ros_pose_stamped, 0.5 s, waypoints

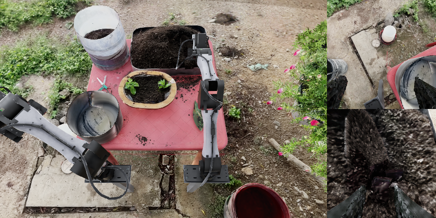R 673 -212 93, 71 2 -71, 3 -100 0, 40. L 127 466 312, 24 44 -87, 88 -48 0, 94. Camera -164 -36 962, 47 1 -88, 0 -100 -1
right_pose: {position: {x: 0.6730, y: -0.2125, z: 0.0931}, orientation: {x: -0.924, y: -0.013, z: -0.382, w: 0.005}}
right_gripper: {position: 0.0403}
left_pose: {position: {x: 0.1275, y: 0.4664, z: 0.3121}, orientation: {x: -0.831, y: -0.493, z: -0.221, w: 0.132}}
left_gripper: {position: 0.0940}

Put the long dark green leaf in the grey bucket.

right_pose: {position: {x: 0.5740, y: -0.2159, z: 0.1348}, orientation: {x: -0.947, y: -0.013, z: -0.322, w: 0.004}}
right_gripper: {position: 0.0512}
left_pose: {position: {x: 0.1277, y: 0.4664, z: 0.3120}, orientation: {x: -0.831, y: -0.493, z: -0.220, w: 0.131}}
